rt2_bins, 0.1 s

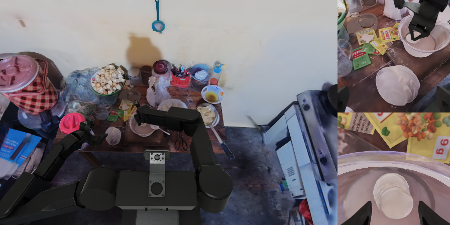R 484 117 66, 13 9 -99, 50 -87 -1, 53. L 341 331 228, 66 -49 -57, -59 -80 0, 99. Camera -131 -30 1219, 51 -1 -86, 1 -100 1

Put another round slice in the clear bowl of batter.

0 128 129 128 128 128 128 117 128 128 128 128 128 128 2
